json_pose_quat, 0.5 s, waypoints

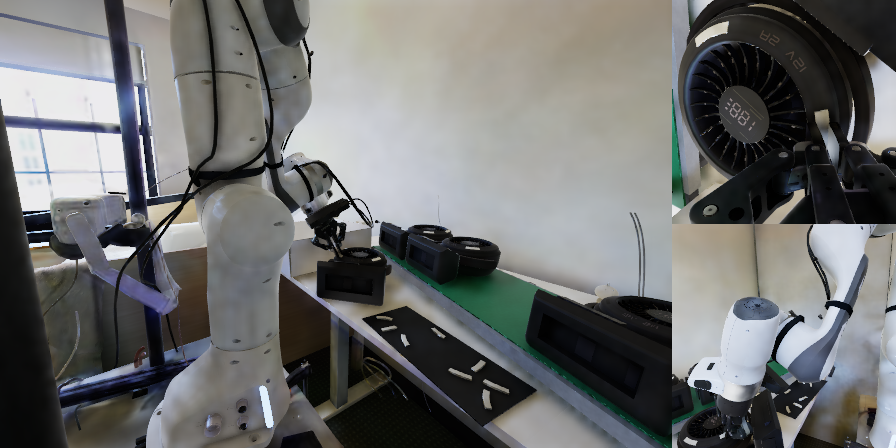R 365 322 110, 44 -8 -89, -88 14 -45, 11. Camera -75 -438 381, 48 85 -20, 87 -49 1
{"arm": {"position": [0.365, 0.322, 0.110], "rotation": [0.148, -0.630, 0.741, -0.178], "gripper": 0.011}}

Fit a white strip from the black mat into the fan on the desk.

{"arm": {"position": [0.366, 0.316, 0.102], "rotation": [0.146, -0.632, 0.741, -0.176], "gripper": 0.000}}
